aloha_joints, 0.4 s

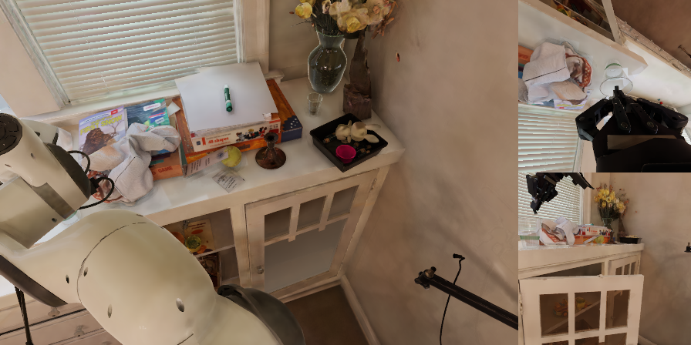R joints -5 31 22 -76 -18 137 10, 822 158 153, 51 10 -85, -19 98 0, 9. Camera 168 -11 754, 55 -34 -76, -53 -85 -1
[-0.086, 0.544, 0.376, -1.328, -0.306, 2.398, 0.167, 0.11]

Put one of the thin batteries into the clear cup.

[-0.046, 0.643, 0.366, -1.160, -0.327, 2.340, 0.156, 0.00]
